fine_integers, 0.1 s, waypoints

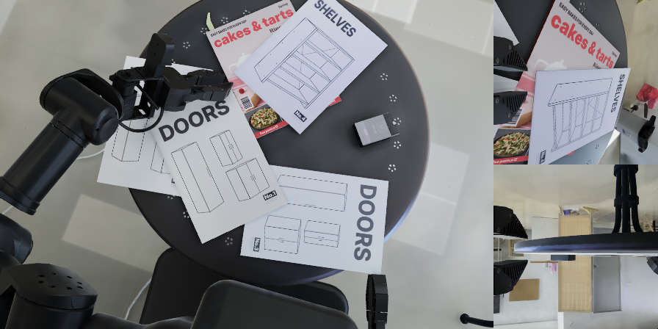R 186 -241 -2, 98 19 -5, 5 2 100, 28. L 513 187 23, 49 -60 -63, -54 -78 32, 27. Camera 154 34 1048, 19 5 -98, 26 -97 0
18613,-24058,-151,11414,13958,13169,2785,51342,18685,2332,23800,-5532,9184,2688

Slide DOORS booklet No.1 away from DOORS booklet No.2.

21315,-23326,449,11420,13796,13315,2776,49542,17680,1832,23755,-5431,9193,2848
